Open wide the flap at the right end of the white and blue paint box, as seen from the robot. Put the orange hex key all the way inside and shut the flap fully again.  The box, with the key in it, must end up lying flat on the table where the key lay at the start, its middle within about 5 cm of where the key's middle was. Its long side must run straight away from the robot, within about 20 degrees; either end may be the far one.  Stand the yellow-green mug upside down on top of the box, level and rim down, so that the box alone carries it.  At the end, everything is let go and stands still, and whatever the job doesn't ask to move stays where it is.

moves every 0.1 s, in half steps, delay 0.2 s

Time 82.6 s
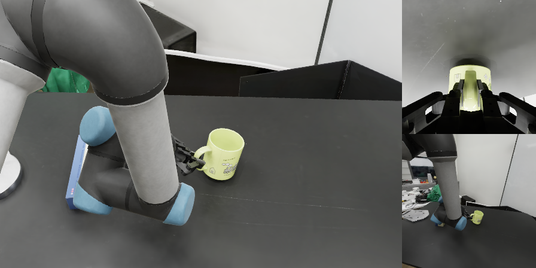C545 R500689417559575531453501588016

R500458502481500539490
R500458502479500539490
R501462504481502539490
R499462504481500537490
R501468504481500537490
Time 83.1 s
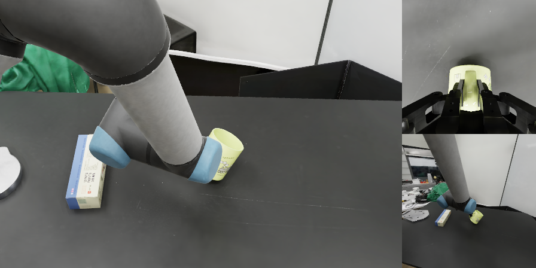C545 R499683416534592517453501588016

R499470504481500537490
R501474504481502539490
R499474504481500539490
R501478504481500539490
R499484504481500537490
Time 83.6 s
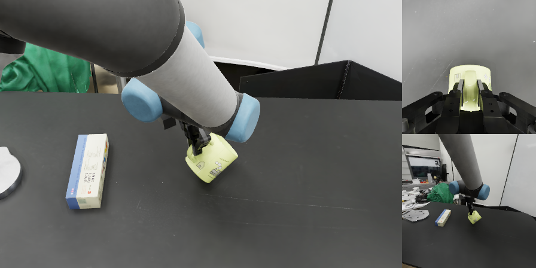C545 R499678416504600501453501588016

R499492504479500539490
R500496502479500539490
R500500502484500532490
R500504500488500524490
R500504502491500517490
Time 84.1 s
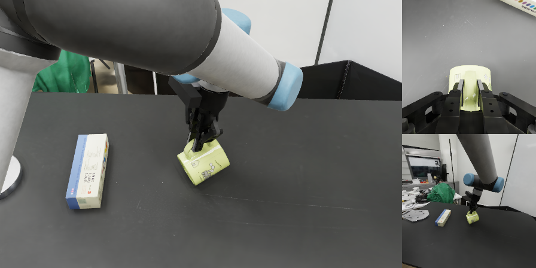C545 R498676416473595485453501588016

R502504502491500517490
R502502502494500513490
R502504502496500511490
R502504502496500510490
R502504502496500510490
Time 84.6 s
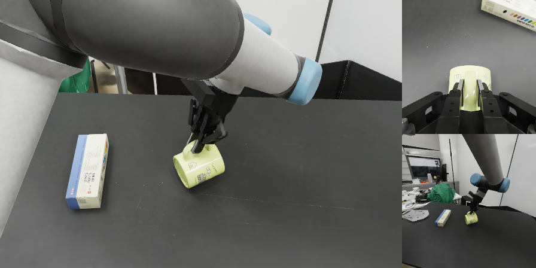C545 R498677416460589478453500588016

R502502502494500509490
R500502502494500509490
R500504502494500509490
R500504502496500510490
R502504502496500510490
